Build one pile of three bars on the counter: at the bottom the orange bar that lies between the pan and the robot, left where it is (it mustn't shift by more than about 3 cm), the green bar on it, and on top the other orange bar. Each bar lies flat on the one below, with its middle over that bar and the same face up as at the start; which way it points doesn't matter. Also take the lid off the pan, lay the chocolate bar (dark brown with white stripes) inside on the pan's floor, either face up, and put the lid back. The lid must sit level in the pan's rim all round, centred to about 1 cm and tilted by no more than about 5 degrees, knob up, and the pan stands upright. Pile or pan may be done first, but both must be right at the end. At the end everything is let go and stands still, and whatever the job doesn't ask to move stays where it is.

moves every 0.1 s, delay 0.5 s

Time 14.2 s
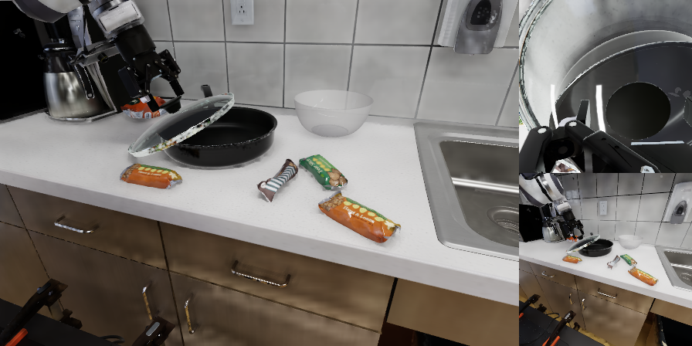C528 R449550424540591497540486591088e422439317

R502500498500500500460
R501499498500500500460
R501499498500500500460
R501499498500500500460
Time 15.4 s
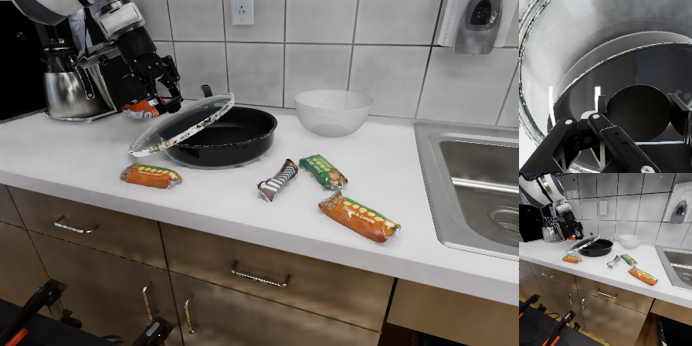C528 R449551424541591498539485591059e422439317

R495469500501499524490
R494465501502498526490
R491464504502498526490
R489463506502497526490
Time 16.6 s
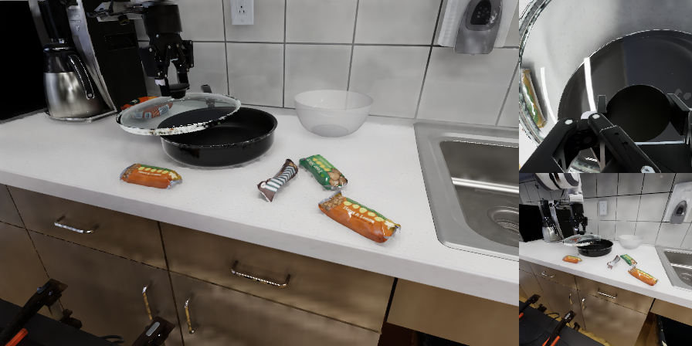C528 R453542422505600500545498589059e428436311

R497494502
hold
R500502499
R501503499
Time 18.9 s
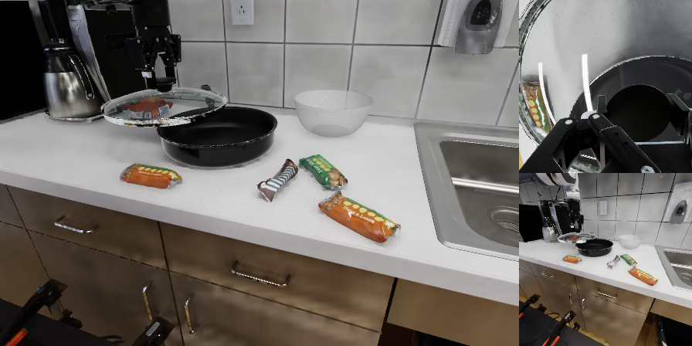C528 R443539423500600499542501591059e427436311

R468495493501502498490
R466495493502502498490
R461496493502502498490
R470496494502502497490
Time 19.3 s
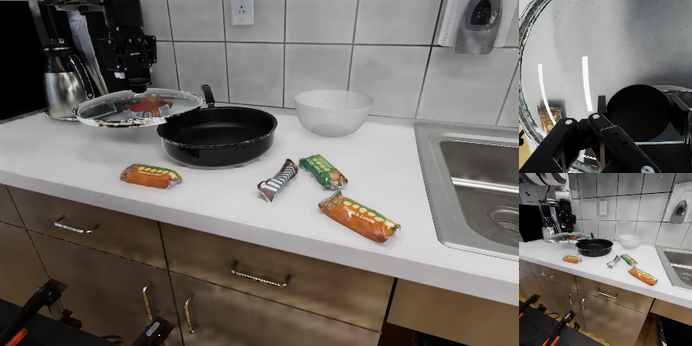C528 R429539423499600498541502591059e423435310

R469501495502502497490
R468506495502502497490
R468510496502502497490
R470520497502501497490
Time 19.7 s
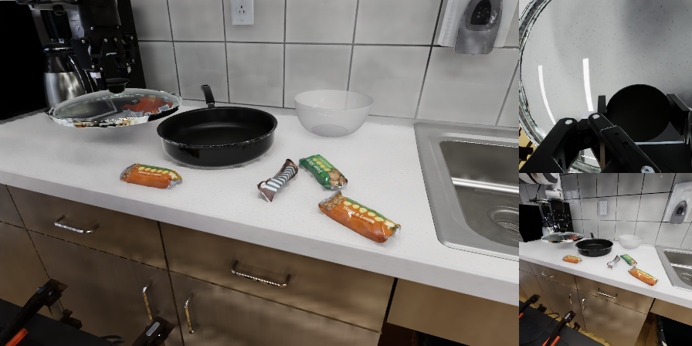C528 R418538421499600498541502591059e421434309

R473529499502501497490
R480533501502501496490
R488536503502501496490
R494534504502501496490
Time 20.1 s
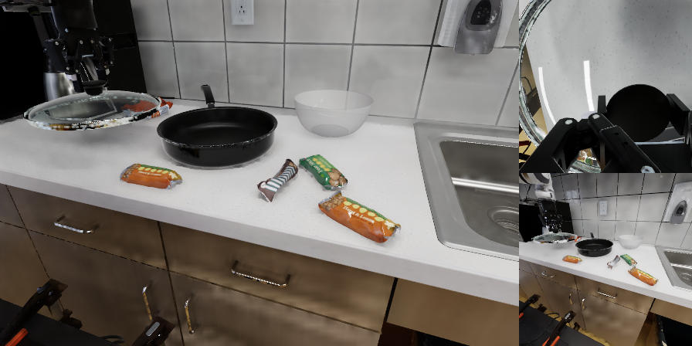C528 R406539419499600497542503591059e418434308

R498530505503501497490
R500522505503501497490
R501517504503501497490
R501513504502501497490
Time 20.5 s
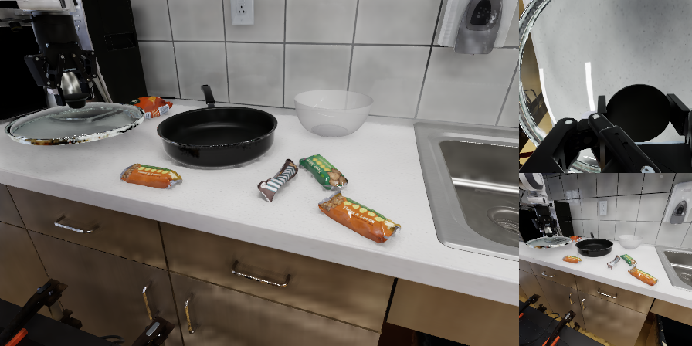C528 R397547417499600497542503591059e417435310

R501512504502501497490
R501511504503501497490
R502510504503500497490
R502510504503500497490
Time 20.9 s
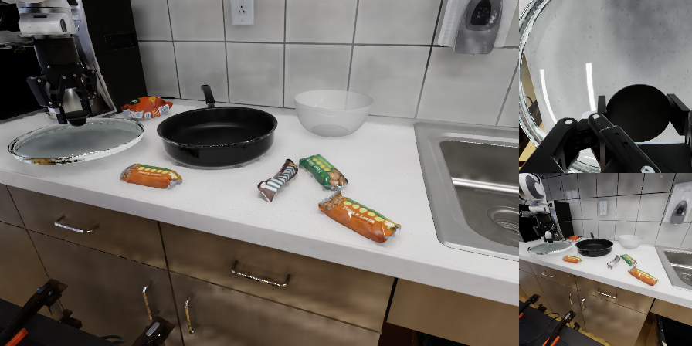C528 R395556417500600497542503591059e416437314

R502508503502500497490
R502507503502501497490
R502506504502501497490
R502504504503501497490
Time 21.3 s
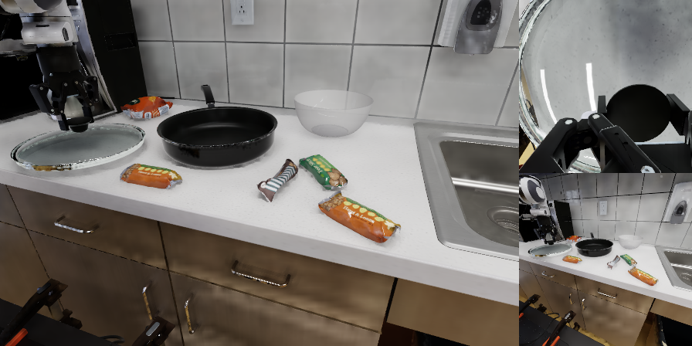C528 R395560417500600497542503590059e416438315

R502504503502500497490
R502504503502500497490
R502504503502500497490
R502504503502500497490
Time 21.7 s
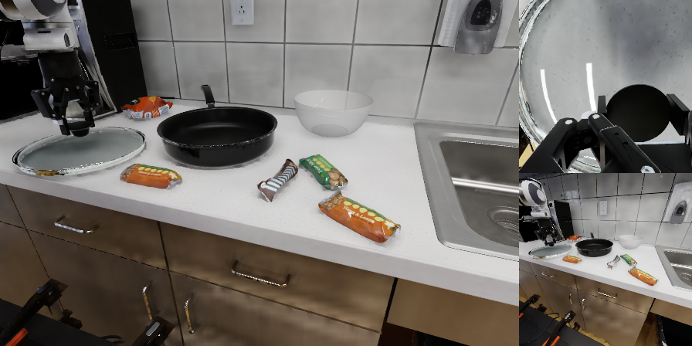C528 R395562417500600497542503591059e416439316

R502504502502500497490
R502503502
R501502500
hold
hold
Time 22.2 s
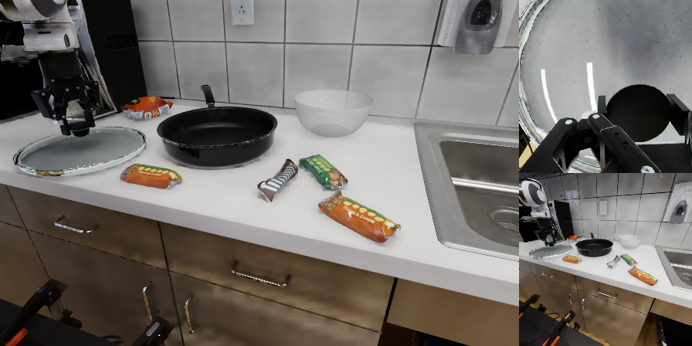C528 R395562418500600498542502591059e416439317

hold
hold
hold
R500501500500500500516
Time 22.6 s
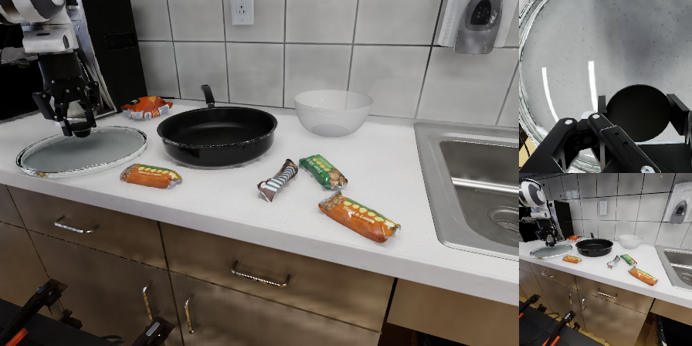C528 R395563418502600499542500591059e416439317

R500501500500500500516
R500501500500500500516
R500502498499500501509
R500502497
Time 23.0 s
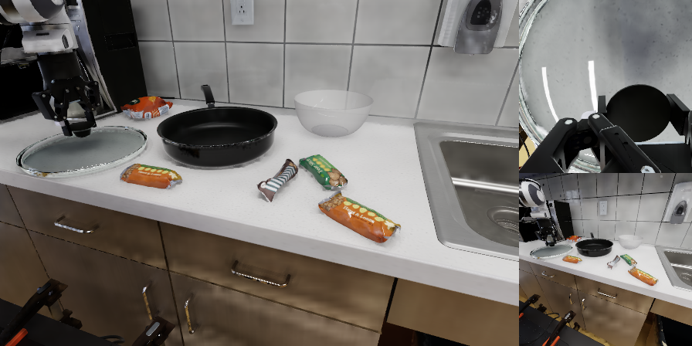C528 R395562418503600499542500591059e416439317

R500502497
R500501498
hold
hold
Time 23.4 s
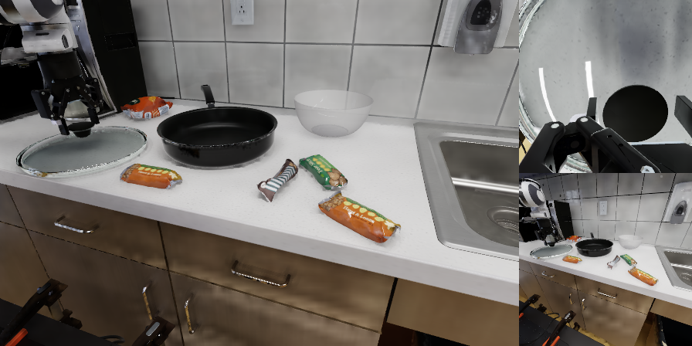C528 R395562419503600500543498590075e416439317

hold
R498500499
R498491499
R498482499
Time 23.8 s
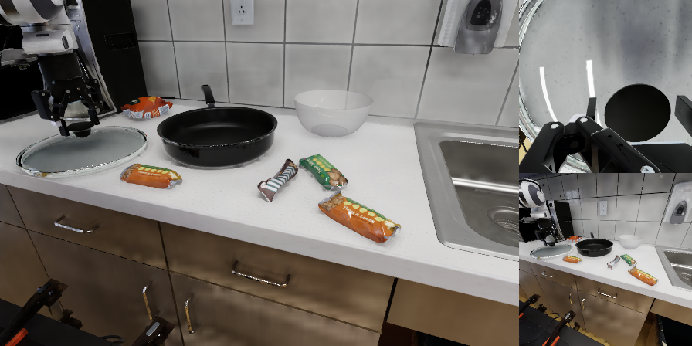C528 R396563418503600500543499590075e416439317

R506467497499497501500
R514453493499494500500
R526453488499489500500
R534457484499486500500
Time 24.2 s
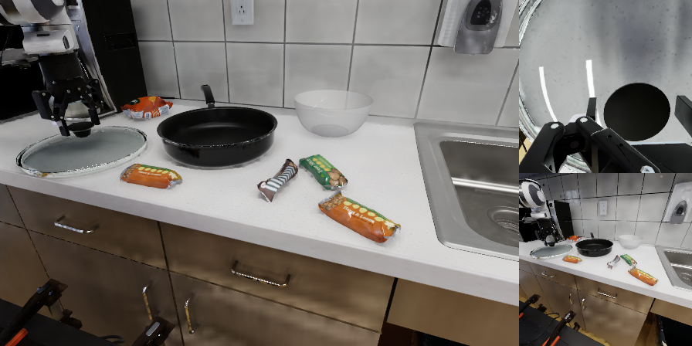C528 R396563419503600500543499590075e416439317

R539466480499484500500
R542477477498484500513
R544484475498483500513
R545487474498483500510
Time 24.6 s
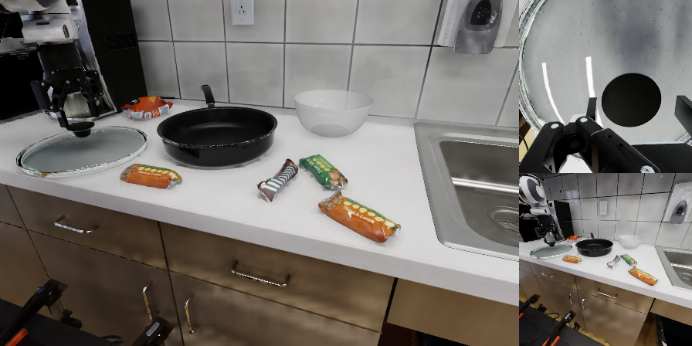C528 R397556419502600500540499591075e417437313

R532490478499487500500
R532491478499487501500
R534493478499486501500
R540493477499484501500
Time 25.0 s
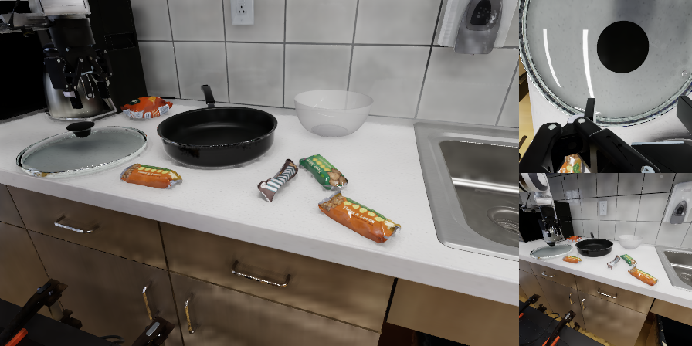C528 R409546416502600501526499597082e419433306

R532494481499488500500
R533495481500488500500
R534496481500486500500
R539497479500484501500
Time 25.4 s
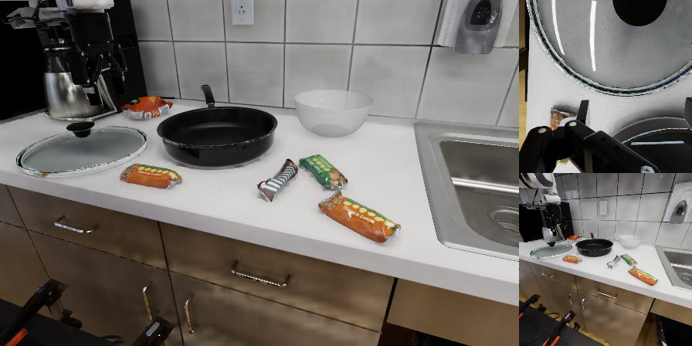C528 R421545411502600500512499599088e420431301

R532497483500488501500
R533497484501487501500
R534497484501486501500
R539497483501484500500
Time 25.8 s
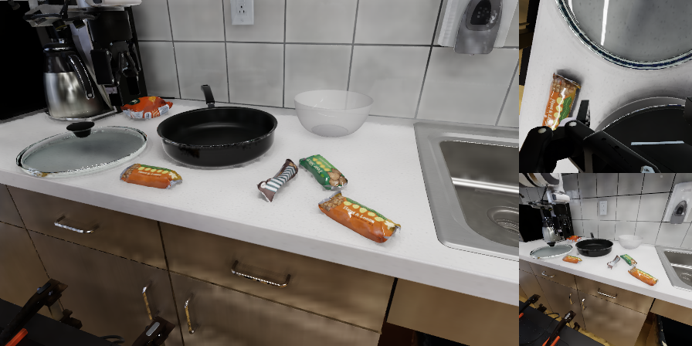C528 R432544407502600500499500600088e422430297

R531497486501488500500
R533497486502487500500
R535497486502486500500
R540498484502484500500
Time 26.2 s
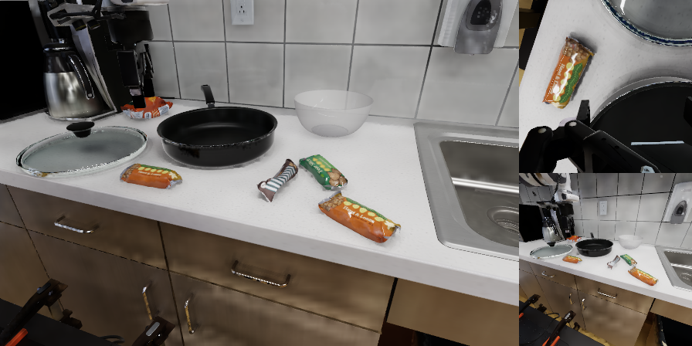C528 R443544402502600499486502599088e423429295

R532498487502488500500
R533498487502487500500
R535498487502486500500
R540498485502484500500
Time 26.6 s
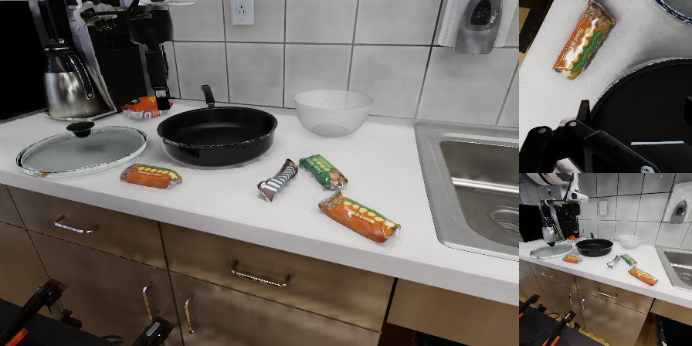C528 R454544398502600498473502596088e425429293

R532498488502487500500
R533499488501487500500
R535500488501486500500
R540501487501484500500
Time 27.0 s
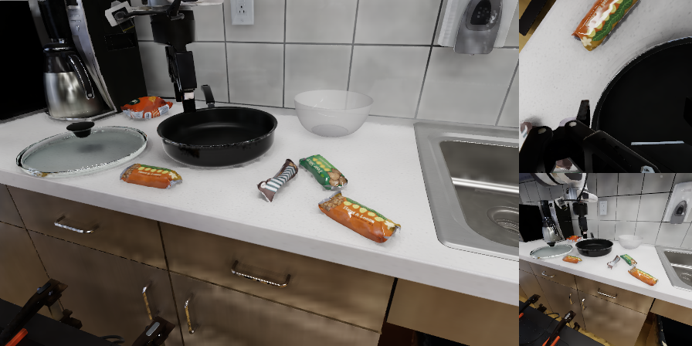C528 R465545394501600498461502592088e426429292

R533501491501488500500
R536504492501487500500
R538507493501486500500
R544510492501484500500
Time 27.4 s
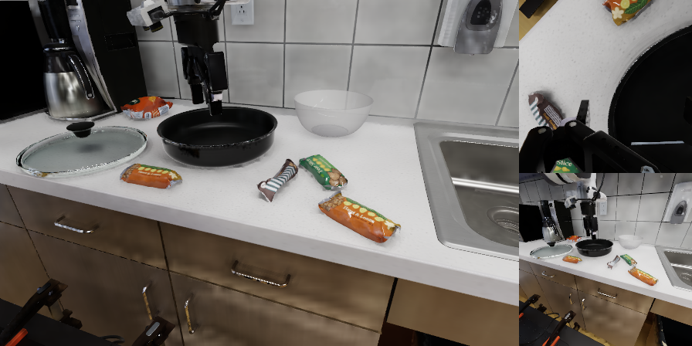C528 R476545389501600499449502586088e428429291

R537508496501488500500
R538512496501487500500
R538516497501486500500
R540518496501485500500
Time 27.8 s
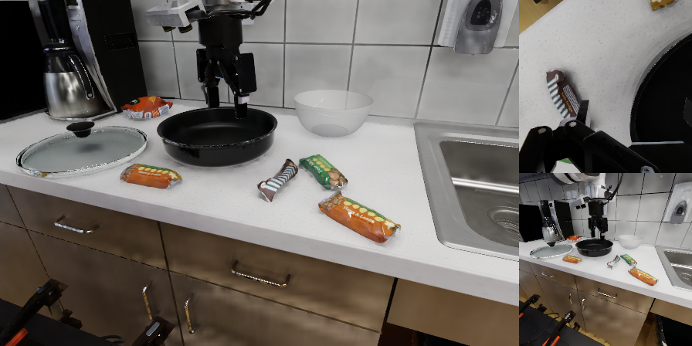C528 R486545384501600499438502578088e430429291

R533515498501488500500
R528517500501489499500
R522517503501490499500
R519518504501491499500
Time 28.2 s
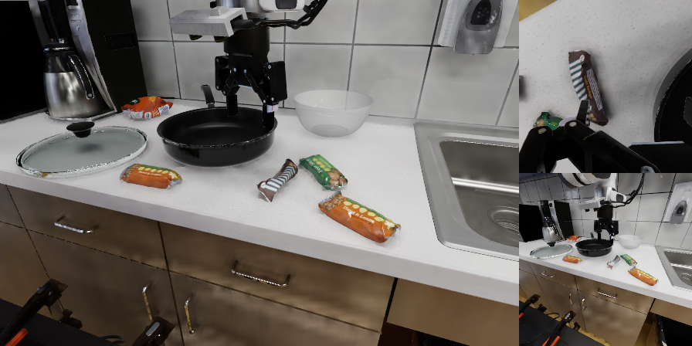C528 R496548380500600499428501569088e433430293

R517516504501492499500
R517514504501493499500
R514511505501494499500
R512510505501495499500
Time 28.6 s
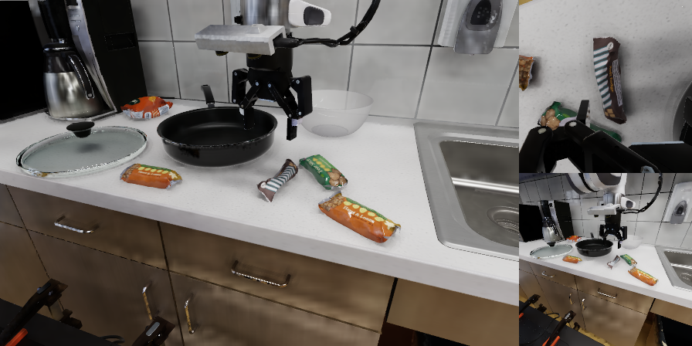C528 R504553377500600499420500560088e436432296

R511509506501496499500
R510509506501496499500
R510509506501496499500
R509507506501496499500
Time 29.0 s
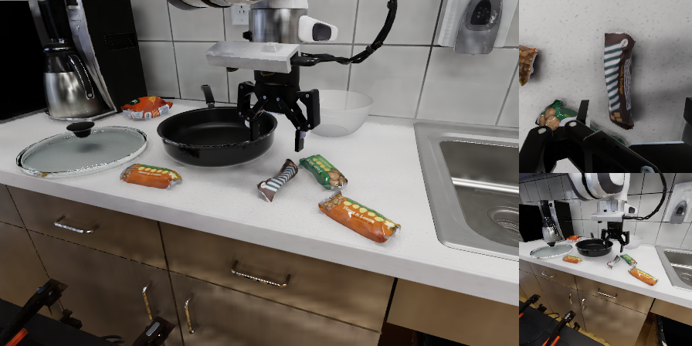C528 R507558376500600499416500554088e438433299

R509504506501497499500
R508502506
R508500506
R508500506
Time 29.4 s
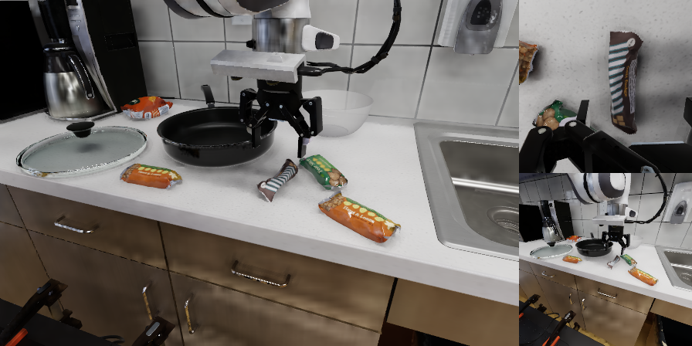C528 R508561376499600499414500551088e440434301

R508499506
R507500505
R505501503
R503501501
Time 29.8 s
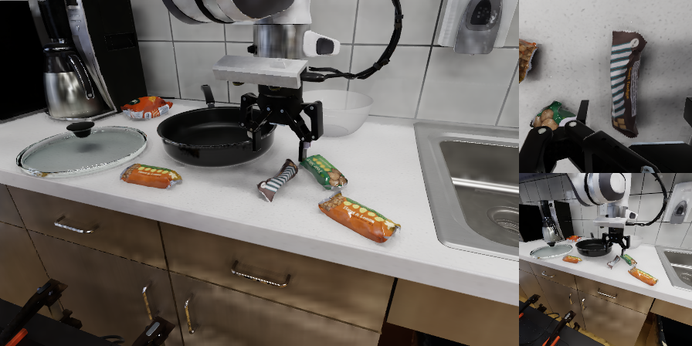C528 R508563376499600499413500550088e440434302

hold
hold
hold
hold
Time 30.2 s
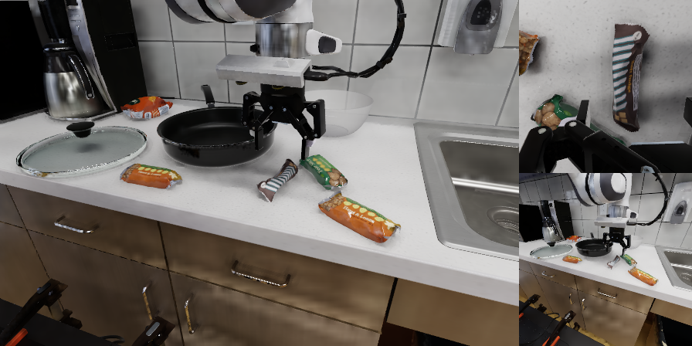C528 R509562378500600500413500549088e441435302

hold
hold
hold
hold
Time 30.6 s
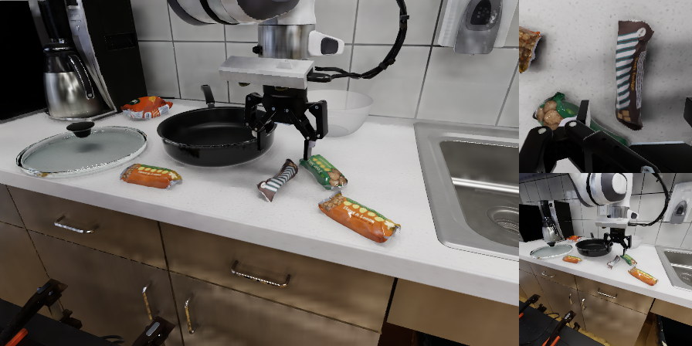C528 R510563378500600500413500549088e441435303

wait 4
R496504494500501500483
R493508489500502500483
R492518487500502500486
R491525486
R493526490
R495526494
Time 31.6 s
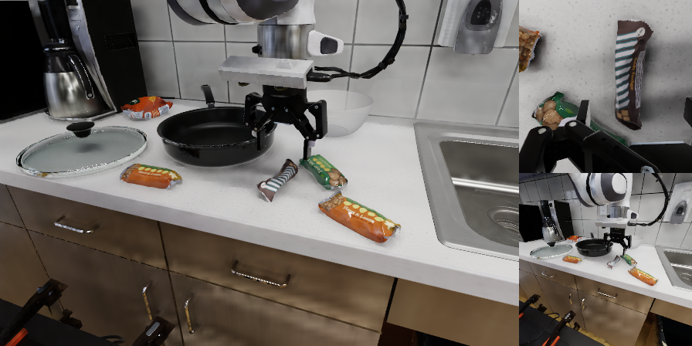C528 R510563378500600500413500549086e441435303

R498519497
R499514499
R499508500500500500460
R499505500500500500460
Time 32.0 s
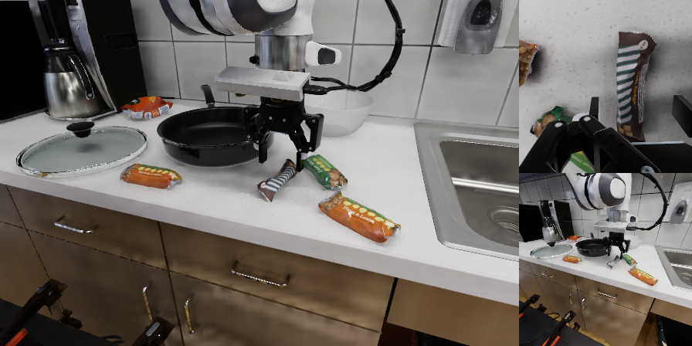C528 R509567375500600500413500550071e441435303

R498504500500500500460
R498503500500500500460
R498503500500500500460
R498503500500500500463
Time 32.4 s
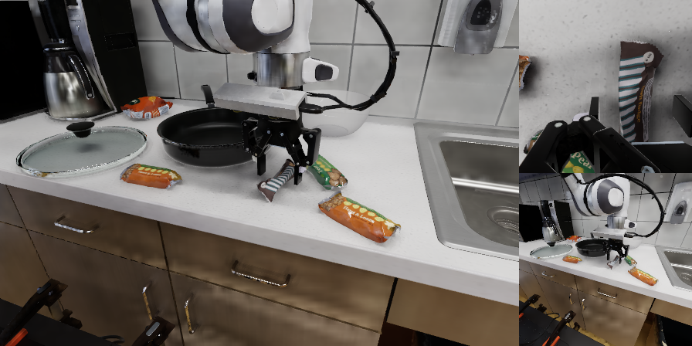C528 R508572374500600500414500550069e442436305

R499502500500500500473
R499501500500500500483
R499501500500500500488
R499501500500500500488
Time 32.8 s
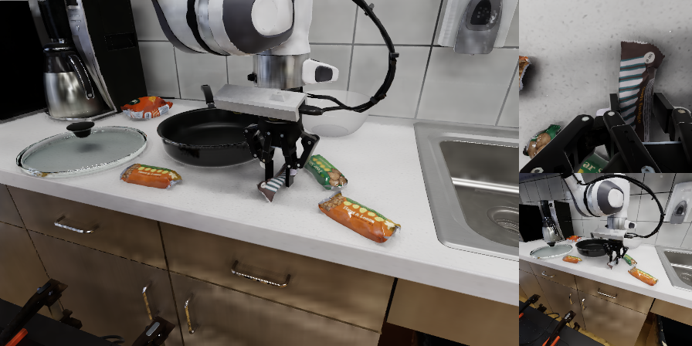C528 R508572374500600500414500550033e442436305

R499501500500500500488
hold
hold
hold
